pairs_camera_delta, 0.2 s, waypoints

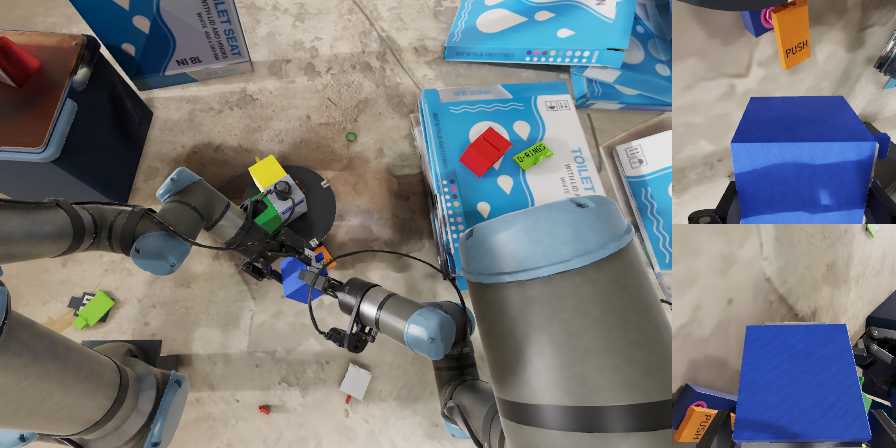R -48 125 752, -68 -15 72, -63 -39 -67, 88. L -89 108 759, 66 56 49, 75 -54 -39, 79. Camera 945, 1 -33 -94

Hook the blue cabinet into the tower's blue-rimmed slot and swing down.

R: position x=-2 y=+0 z=+2 grip=-1 | L: position x=+0 y=+0 z=+0 grip=-40
